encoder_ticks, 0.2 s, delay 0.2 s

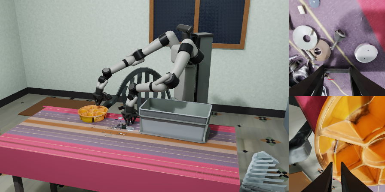R joints -54 16 -49 -41 -48 -22 -61, 591 -200 76, 14 -10 -99, 77 63 4, 12. L joints -42 21 -67 -87 6 71 -38, 422 68 12, 0 0 -100, -93 -36 0, 37. Camera 900 1706 835, -31 -89 -34, -94 33 0
1430,2232,1486,1587,1501,1799,1350,12,1570,2285,1289,1054,2116,2856,1615,37

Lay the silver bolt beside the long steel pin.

1418,2240,1484,1583,1520,1784,1328,11,1570,2285,1289,1054,2116,2856,1615,0
